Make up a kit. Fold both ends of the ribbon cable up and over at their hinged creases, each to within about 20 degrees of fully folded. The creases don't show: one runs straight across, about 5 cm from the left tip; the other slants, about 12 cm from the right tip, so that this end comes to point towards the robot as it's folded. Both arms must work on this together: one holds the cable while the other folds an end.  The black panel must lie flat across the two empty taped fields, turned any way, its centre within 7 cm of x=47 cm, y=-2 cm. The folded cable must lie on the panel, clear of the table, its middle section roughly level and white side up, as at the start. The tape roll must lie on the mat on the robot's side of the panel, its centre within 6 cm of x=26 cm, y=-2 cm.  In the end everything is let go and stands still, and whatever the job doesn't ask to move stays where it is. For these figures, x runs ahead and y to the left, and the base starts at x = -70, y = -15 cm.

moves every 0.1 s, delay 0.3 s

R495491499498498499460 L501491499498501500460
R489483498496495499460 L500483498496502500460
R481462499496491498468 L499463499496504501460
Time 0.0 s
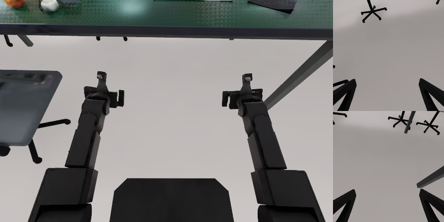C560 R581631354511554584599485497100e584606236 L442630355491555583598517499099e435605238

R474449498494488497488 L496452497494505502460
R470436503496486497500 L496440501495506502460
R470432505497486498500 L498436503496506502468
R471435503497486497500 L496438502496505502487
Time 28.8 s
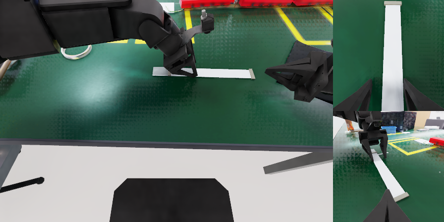C560 R562567319412521542543500590000e647524244 L520578330565576500500500400049e419524304

L500500500
hold
hold
L500502500500500500495
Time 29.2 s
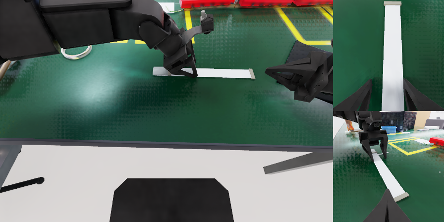C560 R562567319412521542543500590000e647524244 L521578330565576500500501400049e419524304

L500502500500500500495
L499502500500500501492
L500501500500500500492
L500501500500500500492
L500501500500500500492
L500501499500500500492
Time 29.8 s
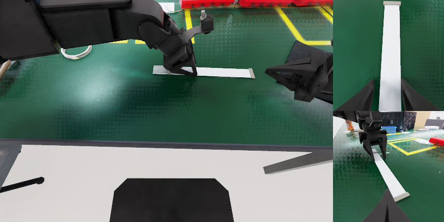C560 R562567319412521542543500590000e647524244 L521578330565576500500501400037e419524304

L500500499500500500492
L500500498500500500495
L500501499500500500495
L500501499500500500506
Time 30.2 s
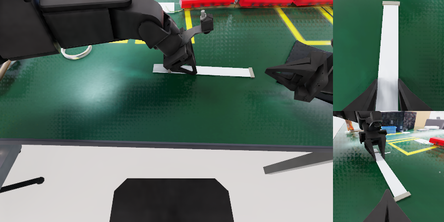C560 R562567319412521542543500590000e647524244 L521578330565576501500501400031e419524304

hold
hold
hold
hold
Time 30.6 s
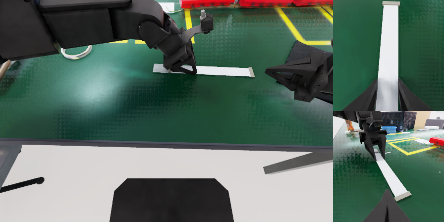C560 R562567319412521542543500590000e646524244 L521578330565576501500501400031e419524304

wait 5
L500499499500501497500
R500500502 L499497499499501494500
R501501504 L498493500498500488500
R502501506500502500500 L495490504499498483500
R498501507 L492488507499497482500
R493501507 L492487507499498483500
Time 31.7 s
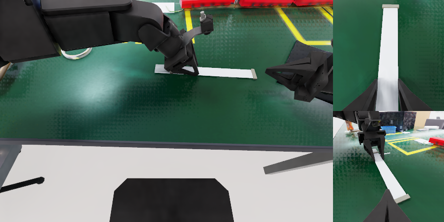C560 R563568320412522542543500590000e646524245 L523578328572569498498500400031e417527303

R482501512 L492489508500498487500
R474499516 L493490510500497491500
R466495516 L494492510501497496500
R465495515 L494494510501498498500
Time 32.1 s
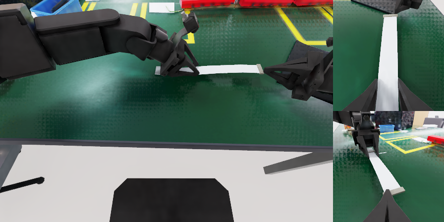C560 R561570323413524544545500589000e645527248 L522575327587550497497498400031e412533300

R471490510 L495493509
R477485505 L495494510501497500500
R484479502 L495493510501497500500
R484474498 L495493508
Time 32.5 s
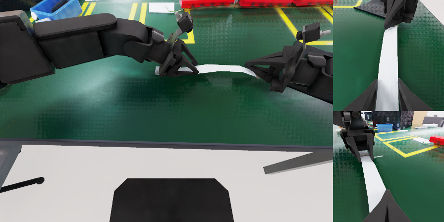C560 R550570329413523544545501589000e642533255 L521575327589546497497498400031e411534299

R481473495502498501500 L496494507
R480476494502498501500 L498495505
R478479490502497502500 L499497503
R478481489501497502500 L500498501
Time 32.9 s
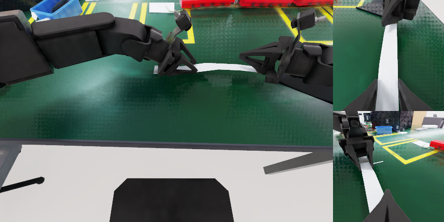C560 R547565331414524545547501588000e641533257 L520575328589546498499498400031e410534298

R480486486500497501500 L500500501501500503500
R482490484500497499500e498505501 L501501500501500506500
R484497482498497496500e499504500 L503501499501501508500
R484502480497498495500 L505502497501502509500
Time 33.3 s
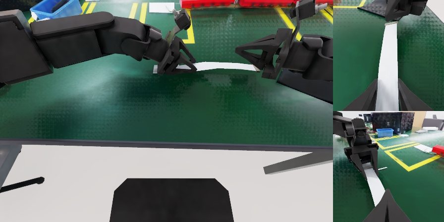C560 R541560329414524546547500588000e641533258 L520575329588548499500498400031e410534298

R484511477495497493500 L507504495501502510500e510495507
R484513475494496492500 L510505491500503510500e513496508
R485515477494497492500 L514501489500504508500
R485515478495497493500 L513501491501504509500
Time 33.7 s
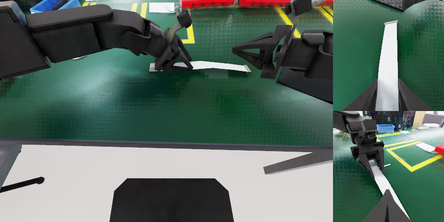C560 R539560325417534545547498588000e641534259 L517577332580560502503499400031e411531299

R485518479495497493500 L511503492501503510500
R486520480496497492500 L510504491501504510500
R487519482496497493500 L510505490500504508500
R487518484496496495500 L510504491500503506500
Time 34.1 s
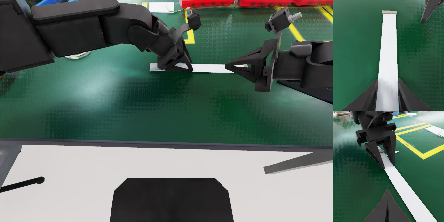C560 R536567320422546542548500588000e640535260 L518578332573569502503500400031e414529301

R489516487498497497500 L508504491500503503500
R491515489 L508503491500503501500
R494509489 L507503492500503501500
R496502491 L507504492500503501500
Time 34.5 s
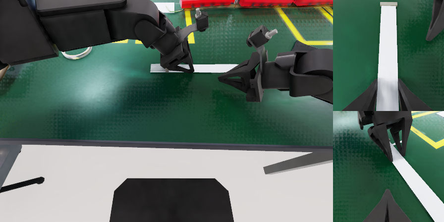C560 R534574317426555540547499588000e638537263 L519578332566575502503500400031e417526303

R506490492 L507503492500503501500
R515480492 L506502492499503501500
R528478495500500499540 L502498494
R533478499501501498540 L497494498
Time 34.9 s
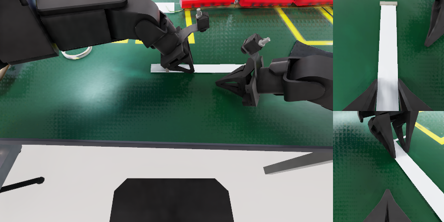C560 R533576315426556537545501589000e639536262 L519578331566576502502501400031e417526303

R529483499501501498540e512481474 L495492500
R531489501500502498540e510484476 L485484506
R535496502497503497540 L476478510
R529505501496503496540 L476482514502497500500
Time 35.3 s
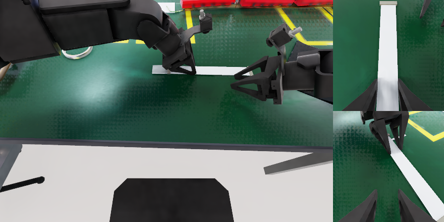C560 R544569313427558537545499589045e643529253 L520578329565576499499499400031e417524304

R525503502497503497523 L471483516502497500500e478495489
R525500500497502497509 L469481514e477495487
R527499502498503497500 L468479519501496497500
R531499504498504496500 L463482522501494499500
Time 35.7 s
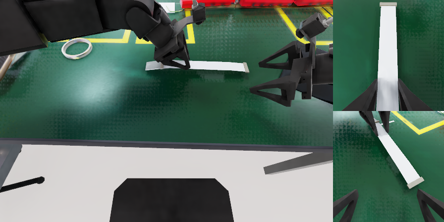C560 R555568313430561536546500589099e646523246 L513573329563577497496499400031e413521301

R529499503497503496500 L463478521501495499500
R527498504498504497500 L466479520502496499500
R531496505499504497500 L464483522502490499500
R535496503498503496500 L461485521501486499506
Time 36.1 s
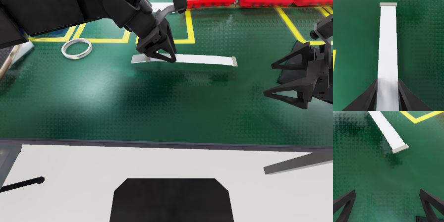C560 R565569313434567535548502588100e647519241 L503567333565576496496498400031e406519297

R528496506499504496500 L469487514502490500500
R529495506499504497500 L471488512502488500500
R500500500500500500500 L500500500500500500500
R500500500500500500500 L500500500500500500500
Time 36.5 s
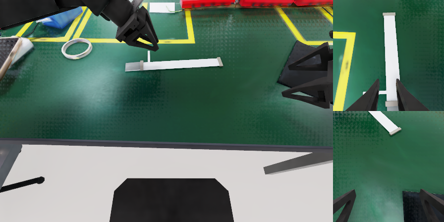C560 R577569314440571536553502585100e648515237 L490564339564577505509498400025e400516293

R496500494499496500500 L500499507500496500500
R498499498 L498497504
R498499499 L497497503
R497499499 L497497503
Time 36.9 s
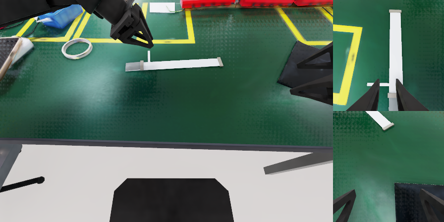C560 R579569314440572535552502585100e648514235 L490564339563577507512499401025e398516291

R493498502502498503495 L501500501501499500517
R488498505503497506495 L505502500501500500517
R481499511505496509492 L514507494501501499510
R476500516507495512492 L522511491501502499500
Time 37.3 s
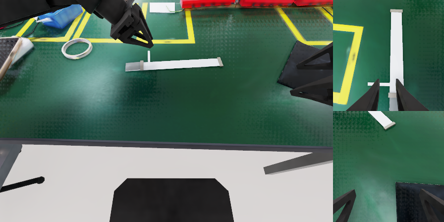C560 R578569314438570535551503586098e648515237 L489564340563577508514499401032e399516292

R473501516506494514492 L525516487500504499500
R474504516505494514492 L523515489500503499500
R476505517506495513492 L513516493
R478504515505496512492 L507515495
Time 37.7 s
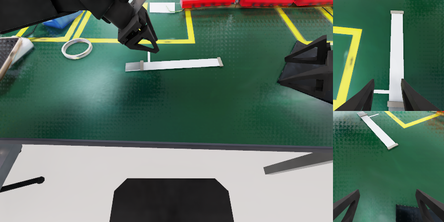C560 R568566319424554536544502590085e647520242 L496568338564577509512501401042e401518293

R485504509503497508492 L502512497
R488504508503497506492 L501507499
R489503507503498506492 L501504499
R489504507502498506492 L501504499
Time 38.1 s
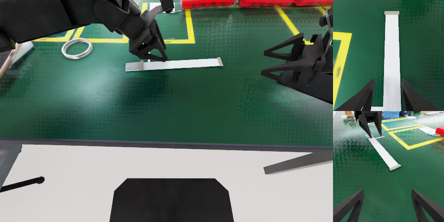C560 R560566325414538535538501593073e645527250 L499572337564576508511501401042e403521295

R490505504501498505492 L501504499
R493505505501499504492 L501505499
R495505502500499502492 L501504499
R495505502500499502492 L501503499
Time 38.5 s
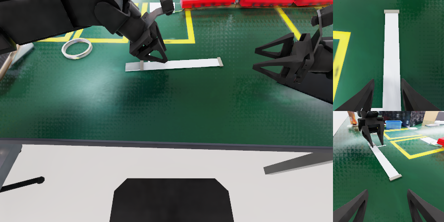C560 R555565328410529533534500594059e643531254 L499572337564576508511501401042e403521295

R494503502501498503492
R493504503501498503492
R494504503501499503492
R497505501500500501492
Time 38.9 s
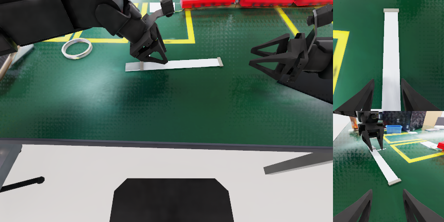C560 R553565329408523532532499595044e642534256 L499573336564576508511500401042e403522295

R498506499499500500492
R499505498499500500492
R499505498499499500492
R499504498499499500492
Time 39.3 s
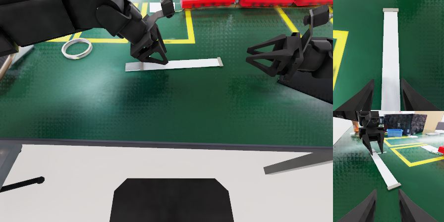C560 R552565330407520531532499595032e641535257 L499574336564576507511500401042e403522295

R499504500499500499492
R499503499500500500492
R498501498500500500493
R499501499499500500495
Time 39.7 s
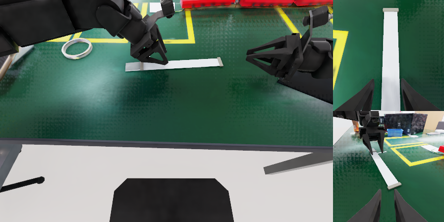C560 R552565330407521531531500595016e641536258 L499574336564576507511500401042e403522295

R498498499500499501495
R499498500500500500495
hold
hold
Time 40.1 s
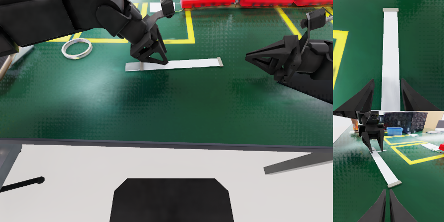C560 R552566330407521531532500595003e641536257 L499574336564576507511500401042e403522295

hold
R500498500500500500506
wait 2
L501502499
L502505498499501501500
L502506497
L502506498
L500506499
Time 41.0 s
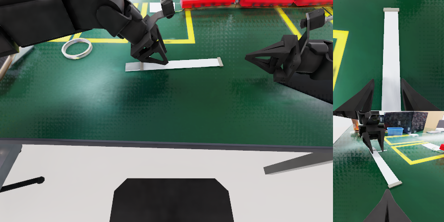C560 R552566330407521531532500595000e641536258 L500574336564577507511500401042e403522295

L500506499
L500505500
L500504500
L499505501
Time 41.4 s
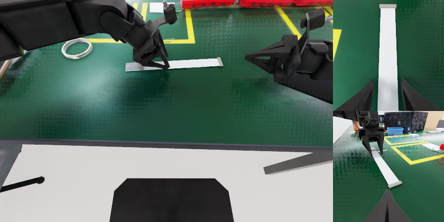C560 R552566330407521531532500595000e641536258 L500577335563577506510500400042e404524296

L499505501
L499505501
L499507501
L500500500500500500500
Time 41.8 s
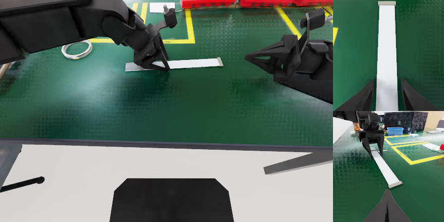C560 R551566330407521531531500595000e641536258 L501579335564577506510500400042e404525296

hold
hold
hold
L500500500500500500495
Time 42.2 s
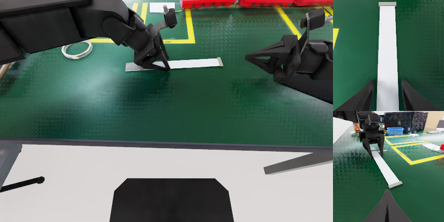C560 R551566330407521531532500595000e641536258 L501578335564576507510500400042e404525296

L500500500500500500495
L500500500500500500492
L500500501500500500492
L500500501500500500492
L499500501500499500492
L499500502500499500495
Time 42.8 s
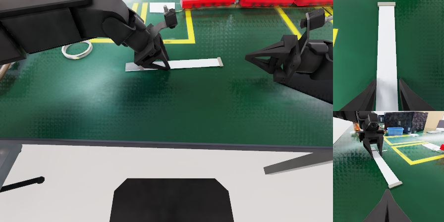C560 R551566330407521531532500595000e641536258 L501578335564576506509500400033e404525296

L499500501500500500495
L500500500500500500506
hold
hold
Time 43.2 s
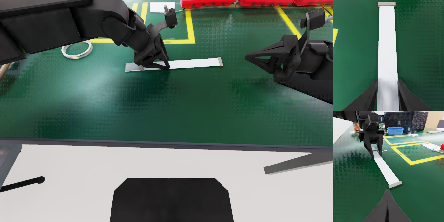C560 R551566330407521531532500595000e641536258 L501578335564576506509500400031e404525296

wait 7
L499498501500500496500
L499496500501500493500
L496493501501499488500
L494489500501499484500
L488488504502498483500
L487487505502498483500
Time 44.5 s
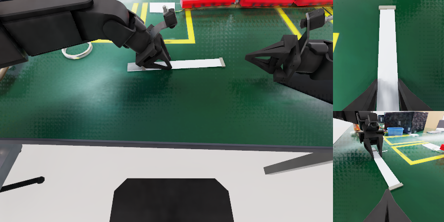C560 R552566330407521531532500595000e641536258 L504578334572569505507500400031e403528294

L488489506501497487500
L489491506502497491500
L491493505502498496500
L491494505
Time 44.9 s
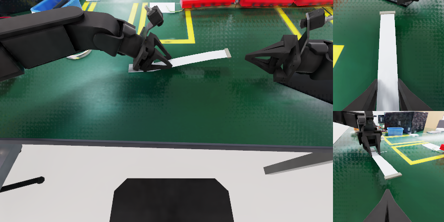C560 R551566330407521531532500595000e641536258 L503575333585552506507500400031e400532291

L492494505
L492495505
L492494505
L492495505
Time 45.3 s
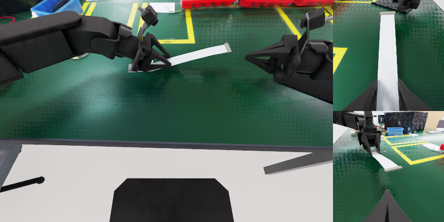C560 R551566330407521531532500595000e641536258 L502574333588547507508500400031e398534289

L494494504
L497495503
L499497501
hold
hold
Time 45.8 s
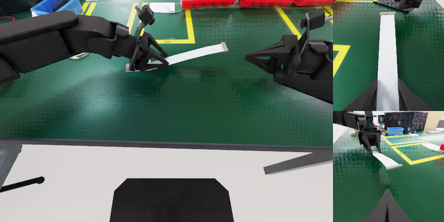C560 R551566330407521531532500595000e641536258 L500574334588547508509500400031e397534288

R497502500
R493504501
R485507501
R477510500
R472512500
R471513500
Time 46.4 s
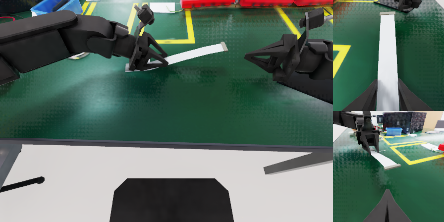C560 R550566332408521533534500594000e640537259 L500574334588547509510500400031e397534288

R469510503
R467507504
R466503506
R466501507
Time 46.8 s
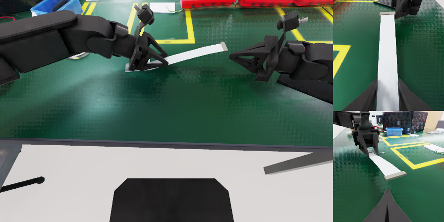C560 R540569334408521533533500594000e635543265 L500574334588547509510500400031e397534288

R473495506
R480489506e488508512
R488484503e494503507
R491478502
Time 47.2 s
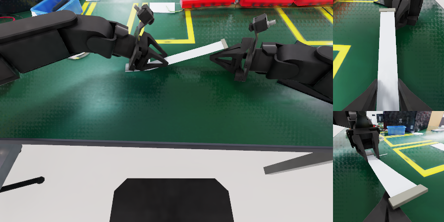C560 R529571335407521531532502595000e630548270 L500574334588547509510500400031e397534288

R491477499
R490474501503499501500
R488475499503499502500
R486478497
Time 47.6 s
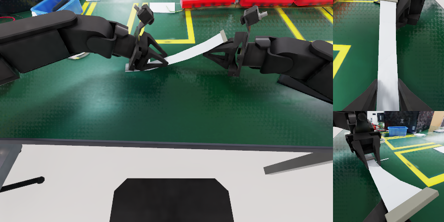C560 R524567336408523531532502595000e628549273 L500574334588547509510500400031e397534288

R486482493
R487484493
R489487494
R491490495501498500500 L501500500499500502500
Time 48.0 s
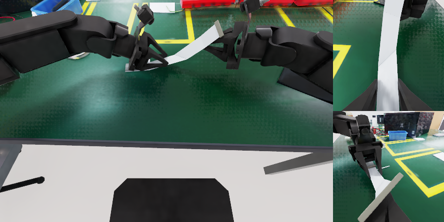C560 R520561335408522532533501594000e627548275 L500574334588547509510500400031e397534288

R492492494 L501501500499500503500
R493493494501499500500 L503500500500500503500
R494495494 L503501499500500503500
R494497494500499499500 L504501497499501503500
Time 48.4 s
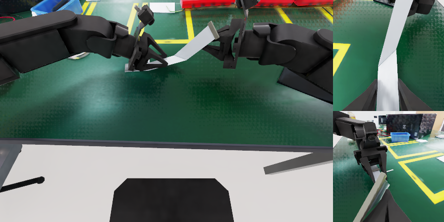C560 R518559333408522531532501595000e627548276 L500574334587548508510500400031e397534288

R495499494500500497500 L505502496499502505500
R496497495 L505501496500502503500
R496496496 L506500496
R498498499 L506502495
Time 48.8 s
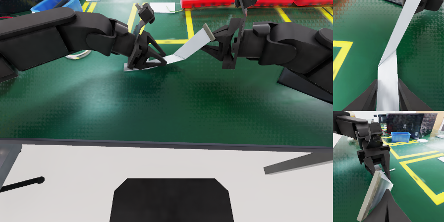C560 R517559332408525532533501594000e627548276 L499575336584553510511500401031e397532289

R498498500 L506502495
R498498500 L506502495
R498498500 L505501496
R499498500 L505500497
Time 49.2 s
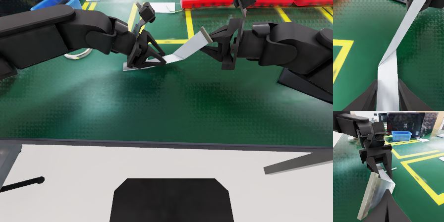C560 R516558331408525531532500595000e626548276 L499575336584553510511501401031e397532289

R499498500 L503499498
L502499499
hold
hold
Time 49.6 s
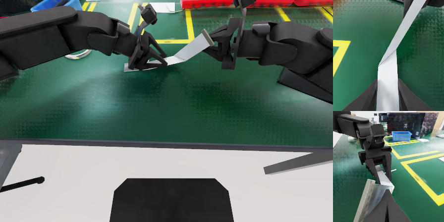C560 R516558331408525531532500595000e626548276 L500575335584553509510500400031e398532289

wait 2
R500501498499500499500 L500501500500500502500
R499503495499500497500 L500502500499500504500
R498506491498499494500 L502502500499500506500
R497509487497499492500 L502503501500500508500
R497510486497500492500 L502503499500501508500
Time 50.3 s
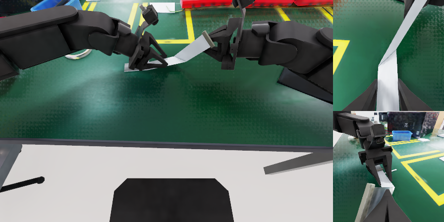C560 R516558330409526531532500595000e626548276 L500575335583555508510500400031e398531290

R496513484497499492500 L502504499499500509500
R496515485497499491500 L501504500499500509500
R496517487497500491500 L502503499500501509500
R495517488498499492500 L501504500500500509500
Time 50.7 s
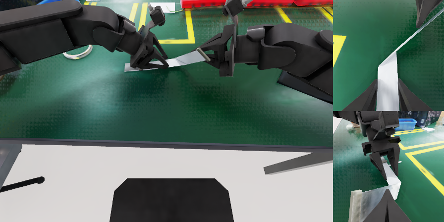C560 R515564325413540529531500595000e626547277 L500577335575566508511500401031e401529292

R494519488498499492500 L501503499499501508500
R496519492498500493500 L501504499499500505500
R495517491498499496500 L500505500500500503500
R497515495 L498504500
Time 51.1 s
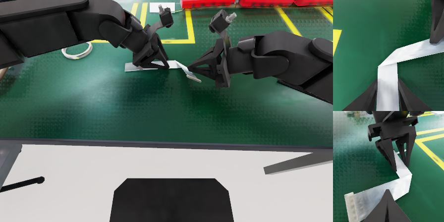C560 R514570321418551527532500595000e625547278 L501578335567574507510500400031e403526295

R498513496 L498503500
R503506497 L498504500
R506500498 L498504500
R515492500 L498503500
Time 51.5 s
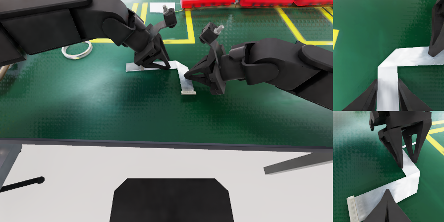C560 R512575319421555527531498595000e623548280 L501578335565575506510500400031e404525296

R520488501 L498503499
R524487505e515492485 L499503500
R519487505e511494488 L499503500
R511492502
